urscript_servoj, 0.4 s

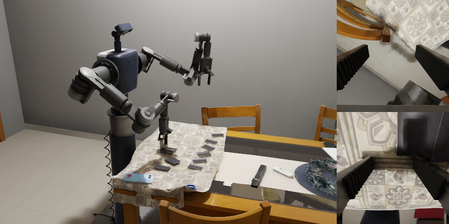R joints -36 90 19 -89 53 104 78, 321 -50 6, -1 2 -100, 2 -100 -2, 65. L joints -151 -78 116 -104 -65 148 -20, 462 382 309, -5 -1 -100, -67 -74 4, 75. Camera 950 -1673 869, -32 88 -34, 94 35 0
servoj([-0.6230, 1.5750, 0.3247, -1.5589, 0.9329, 1.8180, 1.3565]) # right
rq_move(34) # right
servoj([-2.6426, -1.3680, 2.0176, -1.8144, -1.1280, 2.5826, -0.3499]) # left
rq_move(0) # left

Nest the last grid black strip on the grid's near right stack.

servoj([-0.6047, 1.5742, 0.3368, -1.5052, 0.9391, 1.7994, 1.2853]) # right
rq_move(32) # right
